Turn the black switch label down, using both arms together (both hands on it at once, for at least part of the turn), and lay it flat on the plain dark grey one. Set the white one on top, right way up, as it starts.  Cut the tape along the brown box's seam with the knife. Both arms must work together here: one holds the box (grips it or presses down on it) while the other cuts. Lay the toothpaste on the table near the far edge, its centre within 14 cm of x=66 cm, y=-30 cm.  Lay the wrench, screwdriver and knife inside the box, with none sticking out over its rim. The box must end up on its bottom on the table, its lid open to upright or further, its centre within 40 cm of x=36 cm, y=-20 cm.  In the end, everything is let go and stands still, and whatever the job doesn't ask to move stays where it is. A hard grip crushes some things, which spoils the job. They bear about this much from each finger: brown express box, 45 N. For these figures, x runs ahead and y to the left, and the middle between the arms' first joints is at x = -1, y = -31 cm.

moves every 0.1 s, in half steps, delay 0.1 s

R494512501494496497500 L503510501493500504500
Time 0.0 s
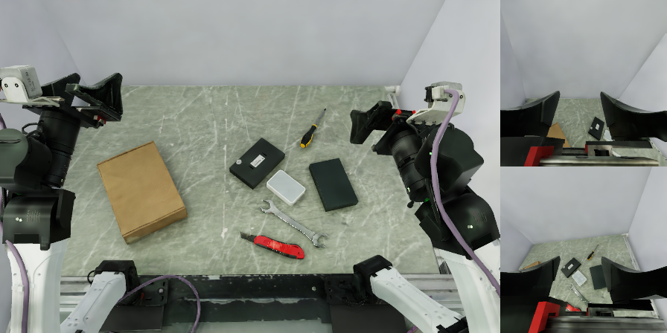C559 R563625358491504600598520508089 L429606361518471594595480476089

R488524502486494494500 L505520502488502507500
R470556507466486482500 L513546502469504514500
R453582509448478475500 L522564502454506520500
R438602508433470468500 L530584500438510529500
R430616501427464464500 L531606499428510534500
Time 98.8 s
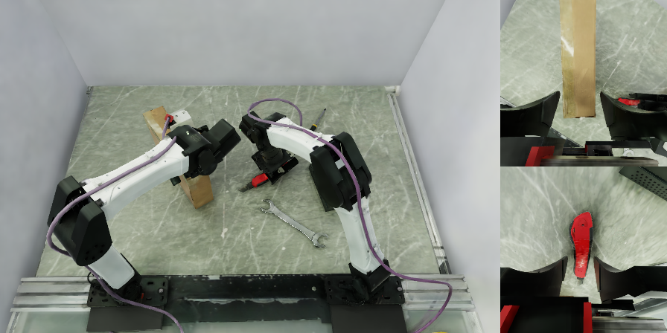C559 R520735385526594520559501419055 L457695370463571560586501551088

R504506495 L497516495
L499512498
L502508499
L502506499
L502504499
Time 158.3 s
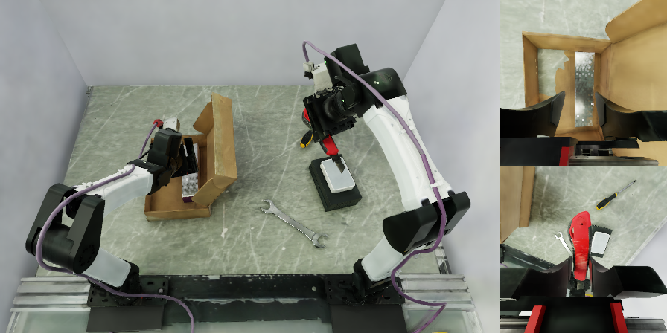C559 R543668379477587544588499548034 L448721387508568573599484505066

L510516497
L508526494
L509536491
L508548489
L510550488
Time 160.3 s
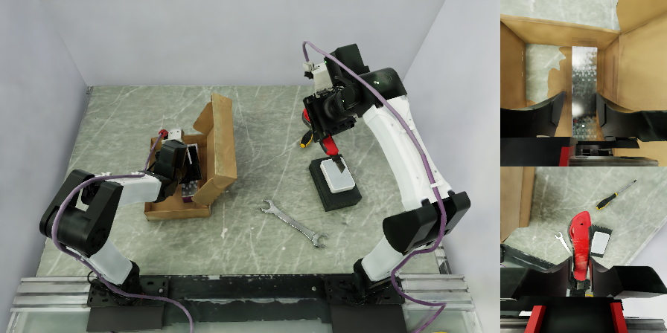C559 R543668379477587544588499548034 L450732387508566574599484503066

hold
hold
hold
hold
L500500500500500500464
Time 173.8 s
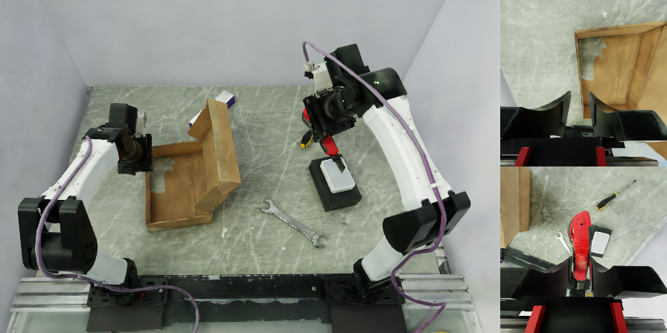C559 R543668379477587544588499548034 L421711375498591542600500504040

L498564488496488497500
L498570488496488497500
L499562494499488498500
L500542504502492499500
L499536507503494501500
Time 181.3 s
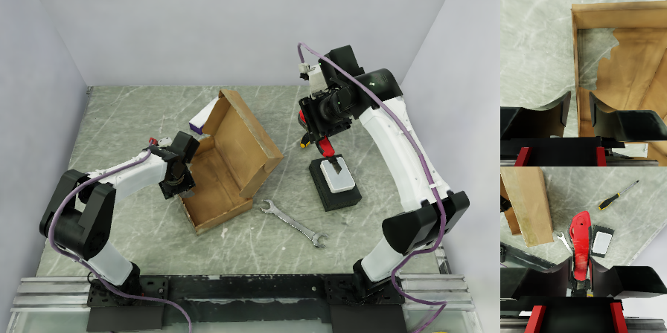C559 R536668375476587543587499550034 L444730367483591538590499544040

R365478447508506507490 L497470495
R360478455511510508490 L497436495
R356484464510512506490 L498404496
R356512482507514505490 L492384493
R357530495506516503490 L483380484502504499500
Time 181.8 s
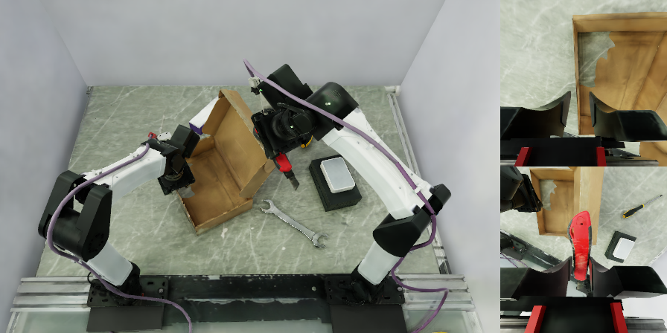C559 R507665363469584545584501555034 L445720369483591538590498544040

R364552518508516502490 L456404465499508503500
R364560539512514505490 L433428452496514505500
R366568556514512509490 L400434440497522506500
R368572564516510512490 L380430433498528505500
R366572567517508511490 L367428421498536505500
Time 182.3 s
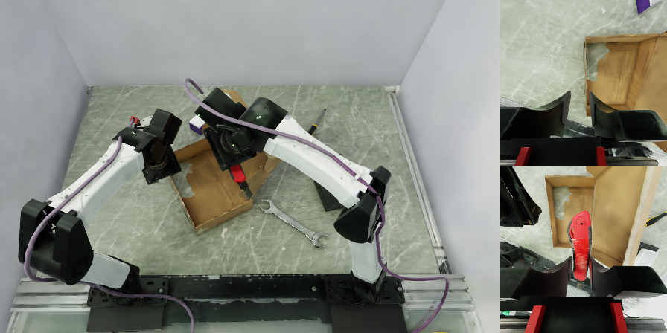C559 R483680366473585546586499552034 L433702366484588544592497540040

R363570566518506513490 L367430412497542506500
R369560561518504513490 L387444420495546507500
R383556553516504512490 L409456428492548506500
R412538543514504509490 L448470449494546501500
R432522534512504510490 L471472468497540499500
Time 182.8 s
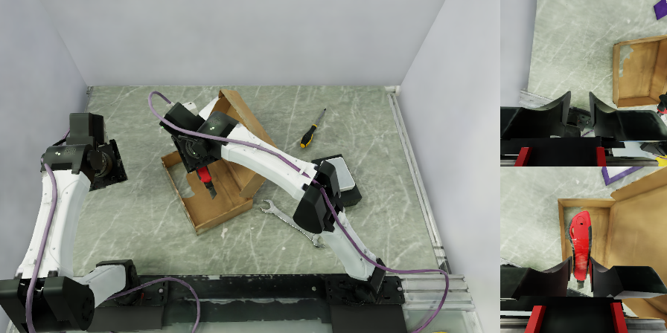C559 R461696376470581550586500552034 L407689353485587546596502529040

R461506521510504506490 L496480484500532496500
R481496510509504504490 L508484494503524496500
R489490508509504504490 L512488498504518495500
R488490507508504502490 L512490501504512495500
R489490506506504503490 L510490502506510494500
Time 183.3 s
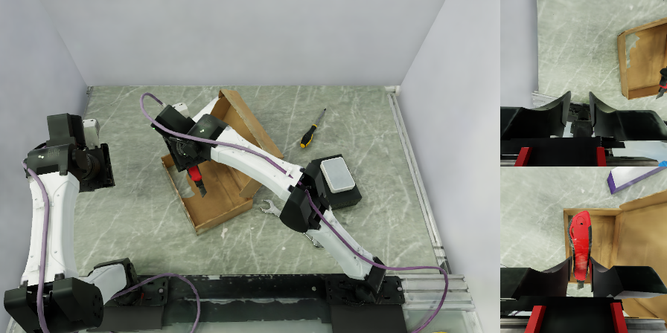C559 R457698378469580551586500551034 L406688351489588546598503518040

R491490505506504503490 L510490502506508494500
R495496503 L507490501506506494500
R495500503 L505490502504502495500
R497500504 L503494501
R497502504
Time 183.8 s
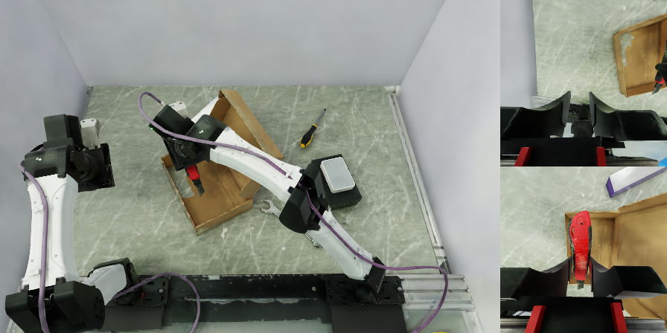C559 R456696378469578554587500550034 L407687351493587549599500515040

R497502504
hold
hold
hold
hold
hold
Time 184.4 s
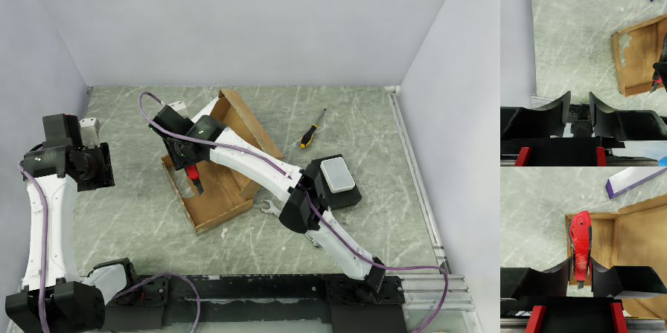C559 R456697378469578554587500550034 L407687351494587549599499515040

hold
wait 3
R500510500
R500522500
R502552499
R507572496
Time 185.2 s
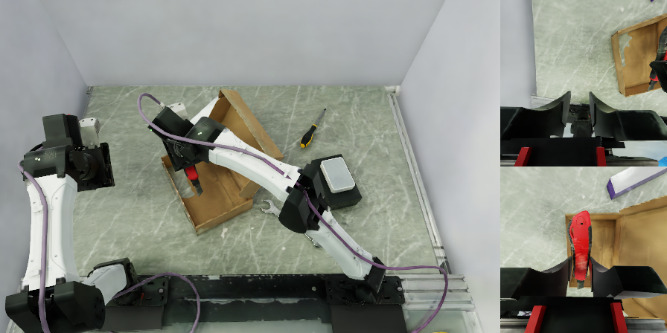C559 R456702379470579554587499550034 L407687351494587549599499515040

R503566496
R495540503506498511490
R486522508509498518490
R486512508509498518490
R488496507508498516490
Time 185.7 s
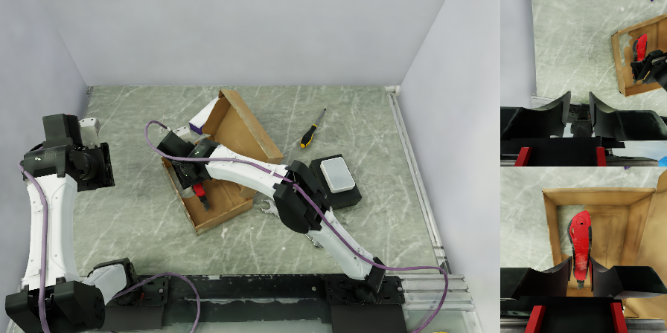C559 R458724378474582551587496550034 L407687351494587548599499515040

R488492507508498514490
R490490503507498512490
R498490501505498509490
R503496496503498505490
R501494497
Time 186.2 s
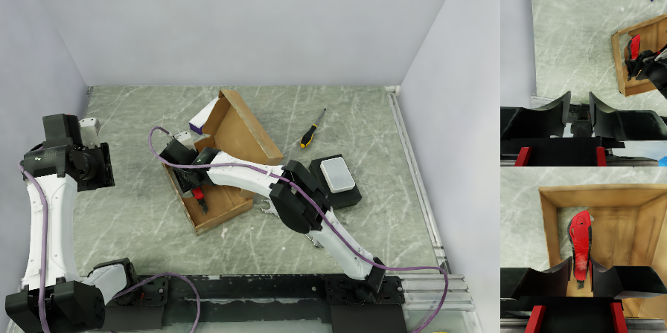C559 R456728379471579553587499550034 L407687351494587548599499515040

R503496496
R504500495
R506504494
R508508494
R508512494
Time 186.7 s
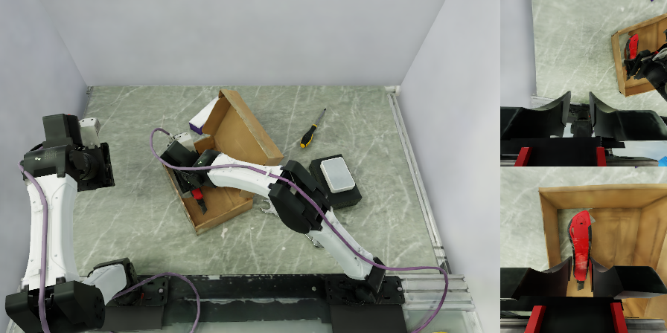C559 R455730379469578554587500550034 L407687351494587548599499515040

R508510494
R510508493
R510506493
R510504493
R511504492
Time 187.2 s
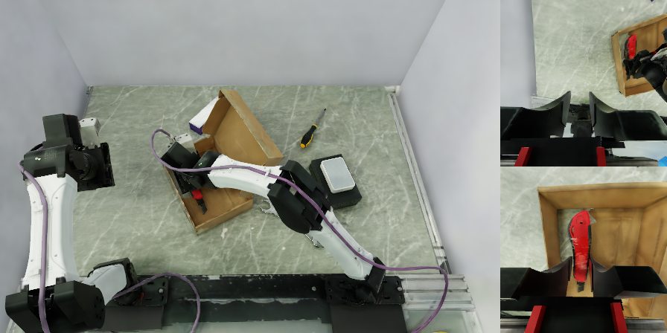C559 R455730379468578554587501550034 L407687351494587548599499515040

R511504492
R511502492
R511496492
R508490494
R504486495
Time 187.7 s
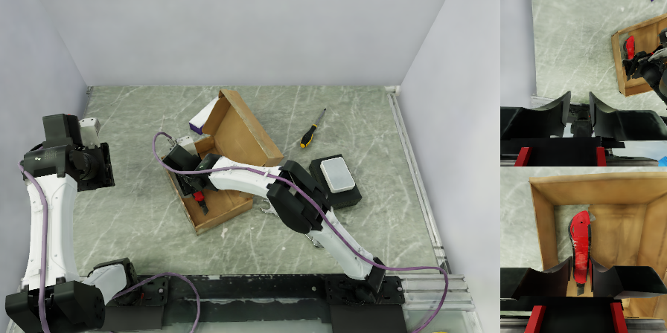C559 R456733379469578554587500550034 L407687351494587548599499515040

R504486498
R499486498
R497486499
R496490500
R496492500
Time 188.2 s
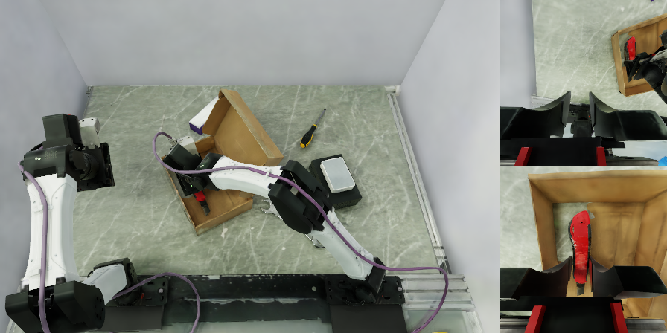C559 R457732378469579554586499550034 L407687351494587548599499515040

R496496502
R496496502
R496496502
R496496502
R496496502
R496496502
R496496502
R496496502
R496496502
R496496502
R496496502501502502515
R496496502501502502515
R496496502501502502515
R496498502
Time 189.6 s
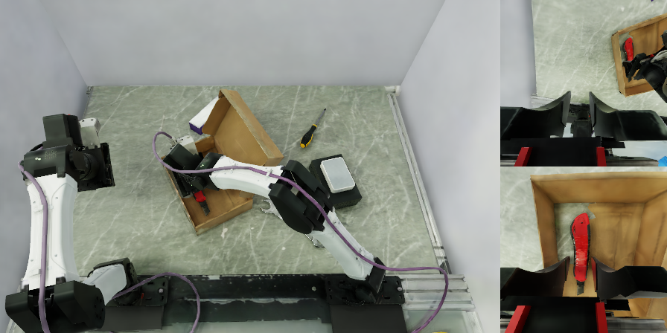C559 R456731378469578554586500551048 L407687351494587548599499515040

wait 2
R500504500
R500504500
R500504500
R500504500
R500506500
R501506502
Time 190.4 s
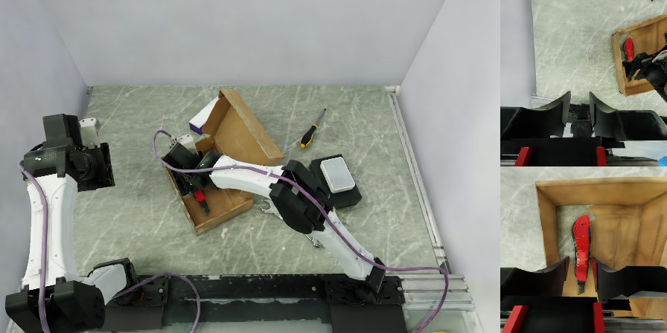C559 R456730378468578554586501550048 L407687351494587548599499515040

R503506501
R502496499
R503488501
R502456499
R505426497
R511398494
R516382492
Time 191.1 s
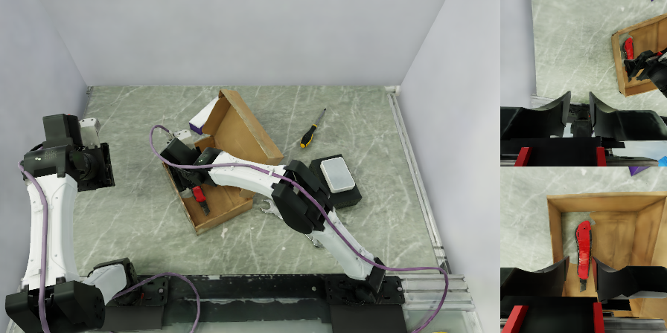C559 R454719380467576555587502550048 L407687351494587548599499515040

R529392478496496493500
R542410464495494491500
R564454437492488486500
R573486416492484484500
R594524384491476482500
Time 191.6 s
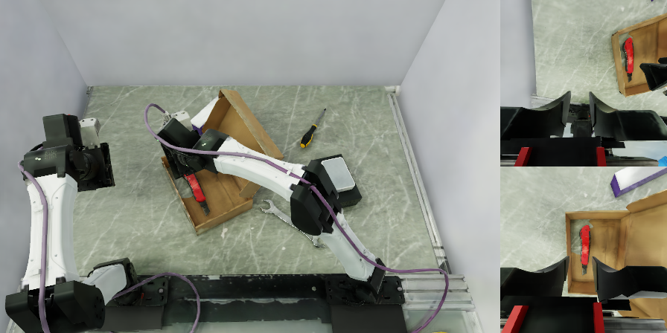C559 R458702374465576555586502551048 L407687351494587548599499515040

R601544367490470485500
R602550355490464490500
R594544357493462495500
R597542367492462498492
R606546375492462498492
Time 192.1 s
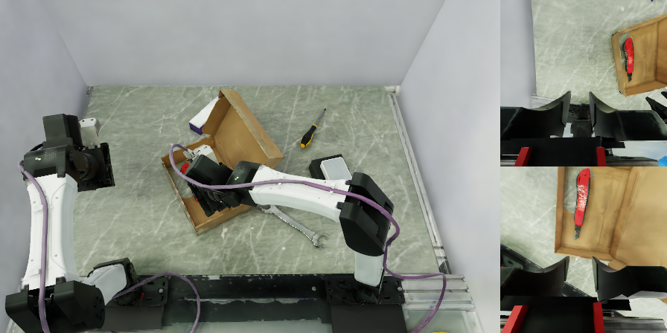C559 R479708347463581545576498565047 L407687351494587548599499515040

R626552405493464495493
R640556432492466493500
R655556472494470492500
R662558497493470490500
R654556520493476490500
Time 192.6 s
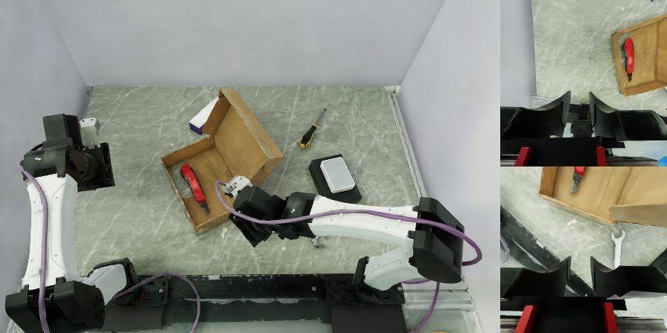C559 R506713335456582538565500576040 L407687351494587548599499515040

R638556517492474489500
R598552502492472489500
R574552490489472488500
R545548478487474489500
R529546473486480487500
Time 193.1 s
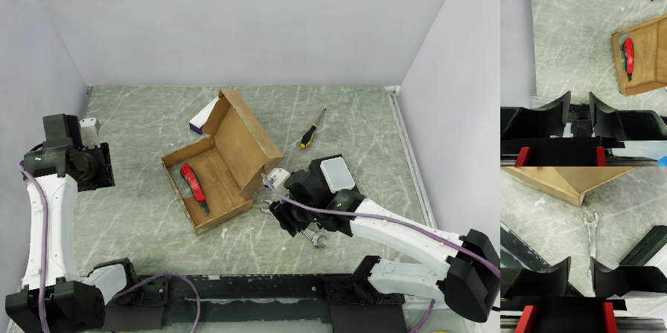C559 R524715342454581538560497580040 L407687351494587548599499515040

R521542471485486490500
R519542472485488490500
R519542472485490490500
R519542472485492490500
R519536476486494491500
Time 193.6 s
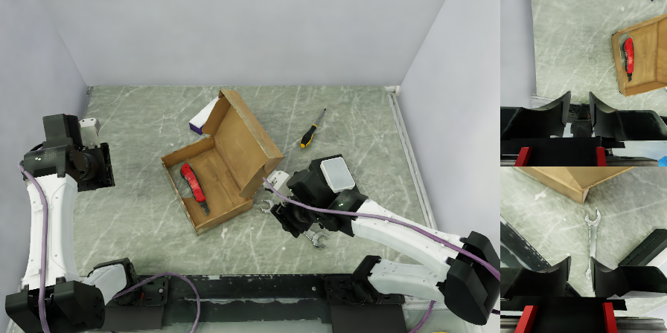C559 R525717340454582534556497583040 L407687351494587548599499515040

R512524484490496494500
R508514494494498497500
R501506497
hold
hold
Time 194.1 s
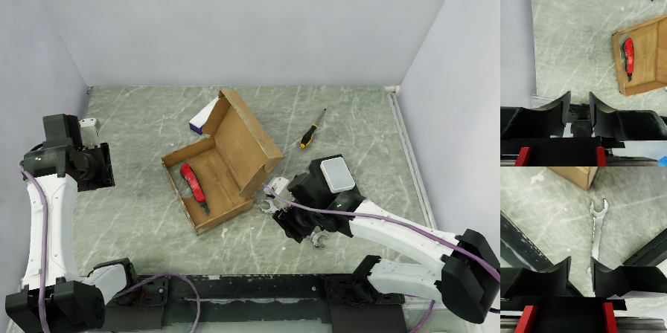C559 R526720338456585529555500584040 L407687351494587548599499515040

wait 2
R506506511
R509512520
R517526536
R517532548
R507524544506498503500
R498522539507494505500
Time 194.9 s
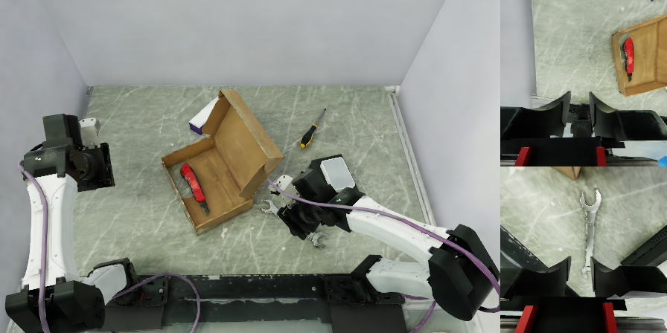C559 R532727343460587528558501582040 L407687351494587548599499515040

R492520536510492506500
R490516532508494507500
R492518527508496507500
R487514523508496507500
R487514518508496507500
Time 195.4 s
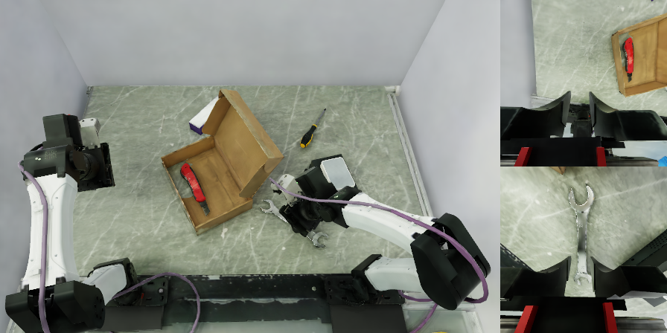C559 R532731346459587528556500583040 L407687351494587548599499515040

R489512517507498505500
R489510517507498505500
R489508517507498505500
R490510515506500506500
R491508514506500506500
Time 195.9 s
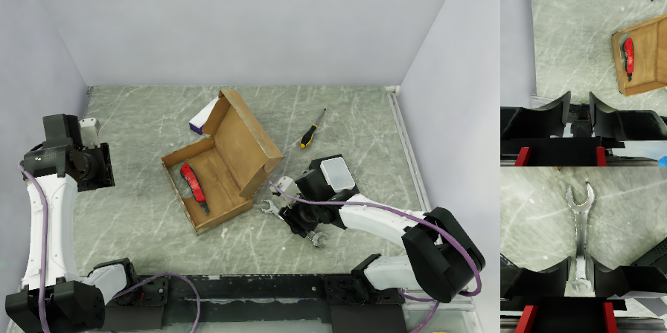C559 R532735346459587528555500583040 L407687351494587548599499515040

R490502512506500506500
R493502508
R494502506
R496502505
R497502504
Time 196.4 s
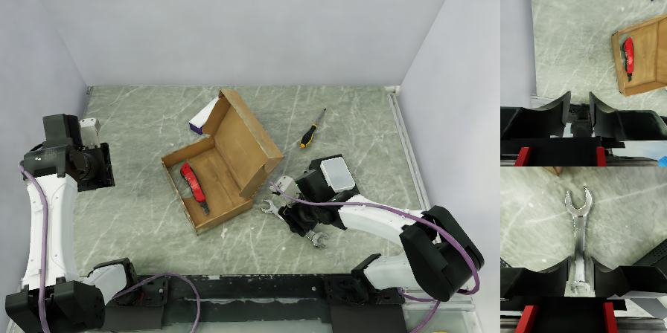C559 R531735348457585530556499583040 L407687351494587548599499515040

hold
hold
hold
hold
R501502497500500500460
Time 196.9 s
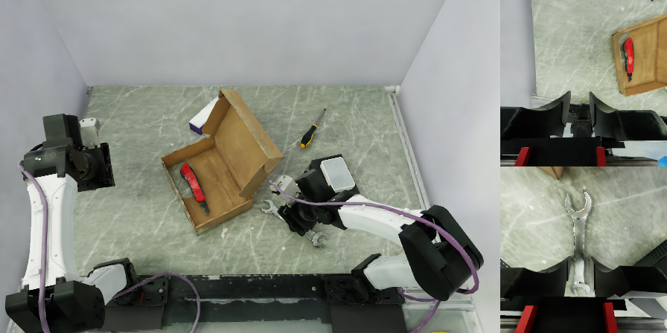C559 R531735348456585530555499583040 L407687351494587548599499515040

R501502497499500498460
R503502496499500498474
R502504495497500499480
R502504495497500499480
R502502495497500499480
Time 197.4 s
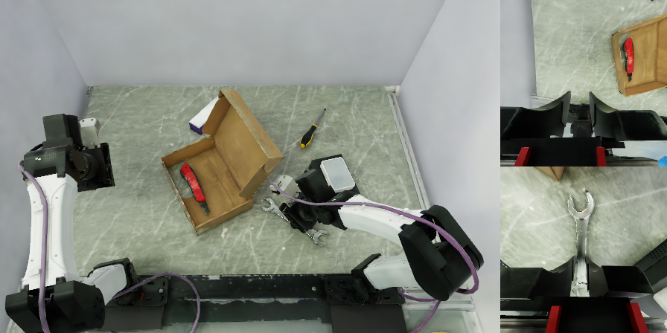C559 R530735349456584530555499583021 L407687351494587548599499515040

R502502495
R502504495
R502502495
R503502496
R503502496
R503502496
R502502495
R503502496
R503502496
R503502496
R503502496
R503502496
R503502496
R506488494
R509476491
R521446484
R529416482
R526388486507500501490
R513366500514500506490
R476364502519500510490
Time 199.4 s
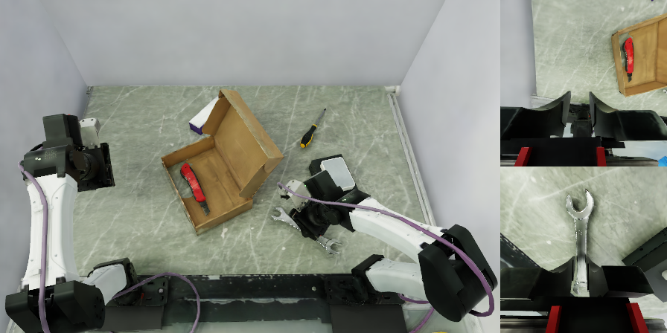C559 R538728340460589523556504583021 L407687351494587548599499515040

R453374493519502510490
R420386473516506509490
R393388457516512509490
R374382456518520513490
R366378461519530515490
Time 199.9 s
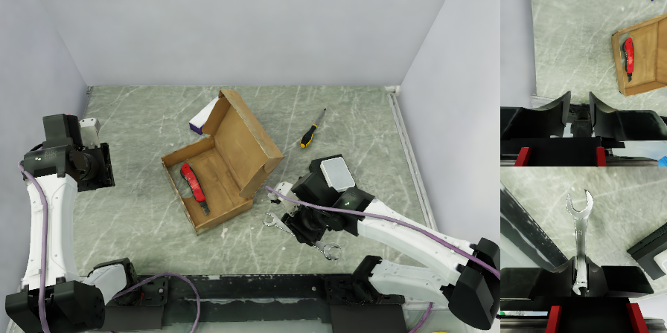C559 R527713327461590519550503587021 L407687351494587548599499515040

R361384477518538517490
R357388488520540521490
R359402521519542524490
R363412546520540525490
R369430590519540526490
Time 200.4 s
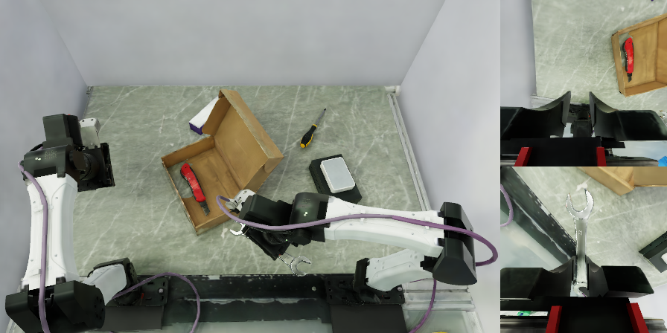C559 R505703320468591524559500580021 L407687351494587548599499515040

R372442621520538525490
R375452648520536525490
R375454664523532526490
R374454667525528530490
R370450669528526531490
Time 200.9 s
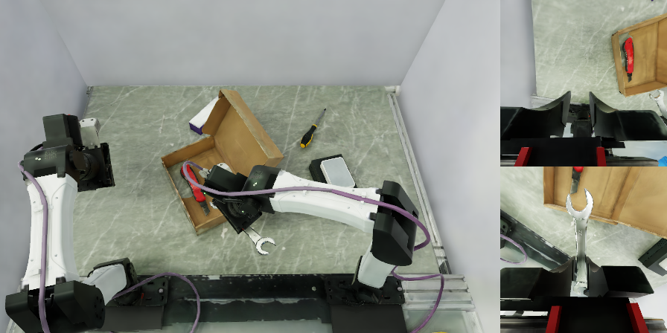C559 R489706341476593530575498566021 L407687351494587548599499515040

R371448671528524531490
R371446671529522528490
R388444655527520524490
R406444639526518520490
R431440609525516516490
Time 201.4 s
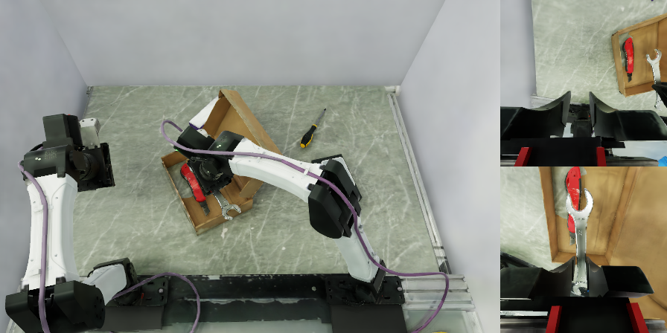C559 R471710367476590535583500556021 L407687351494587548599499515040

R444436591525514516490
R462432565524512515490
R474430548524510515490
R482428539524508515490
R480428535525508516490
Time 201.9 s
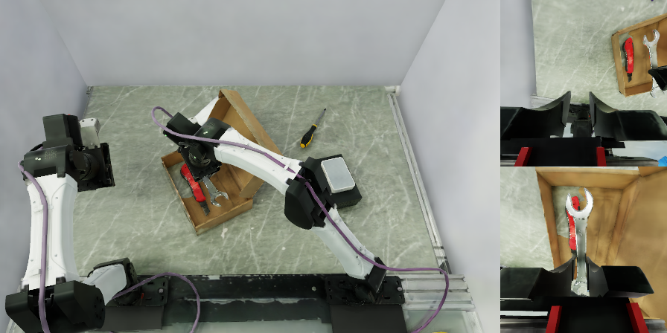C559 R467712374478591536584499554021 L407687351494587548599499515040

R478426539526508518490
R474424541526508520490
R475428538525506521490
R478440530521506518490
R485454519515504515490
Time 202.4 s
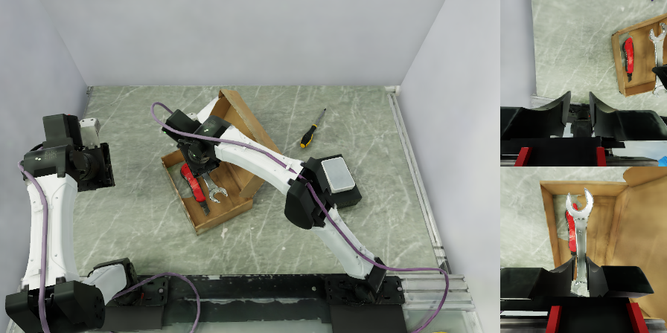C559 R465708377476587542586498552021 L407687351494587548599499515040

R492458511510502510490
R495464503506500508490
R497476499
R499492498
R498504496
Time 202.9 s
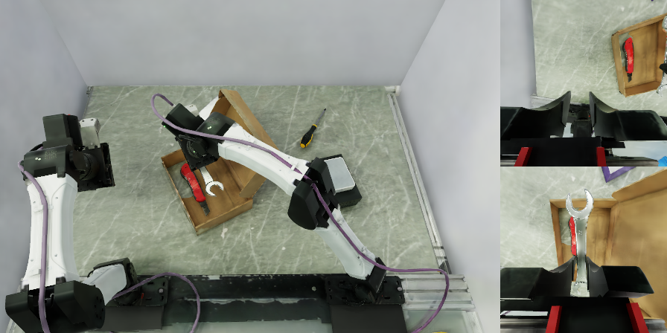C559 R464701379473584547586500550021 L407687351494587548599499515040

R498508496
R498508496
R498508496
R498508496
R499508498
R499510498
R501510497
R501512497
R501512497
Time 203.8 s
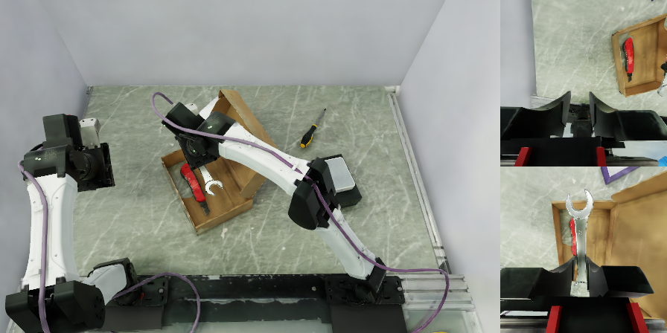C559 R464701379472583548586500550021 L407687351494587548599499515040

R501512497
R504524498
R507536501
R516564505496502497490
R524584507
R519556510
R514532518505502509490
R506516524508502514490
